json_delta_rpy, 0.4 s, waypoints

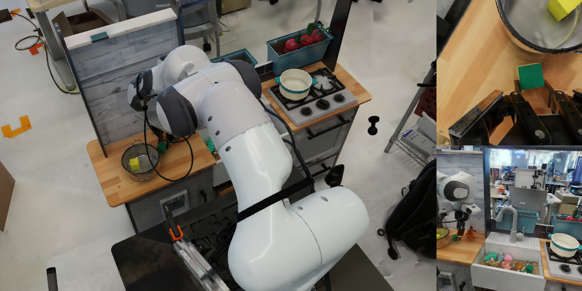R 668 47 34, -14 21 -97, 81 58 1, 30. Camera -193 242 1140, 55 -26 -79, -43 -90 0

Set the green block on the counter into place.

{"arm": {"position": {"x": 1.5, "y": -2.4, "z": -12.0}, "rotation": {"roll": 0.2, "pitch": 0.5, "yaw": 1.5}, "grip": 0.05}}
